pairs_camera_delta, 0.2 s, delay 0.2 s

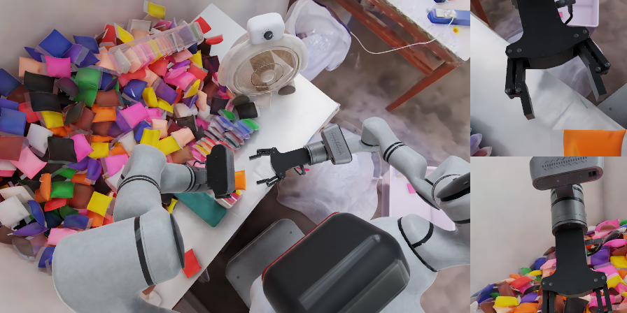R 61 34 735, -96 27 -3, -27 -93 25, 64. L -14 67 745, 45 11 89, 5 99 -14, 48. Camera 849, 0 -26 -97

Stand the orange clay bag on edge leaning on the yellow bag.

R: position x=+0 y=+0 z=+0 rotation rx=+0.0 ry=+0.0 rz=-0.1 grip=+1 | L: position x=+27 y=-13 z=+4 rotation rx=-0.5 ry=+10.1 rz=-8.3 grip=-19
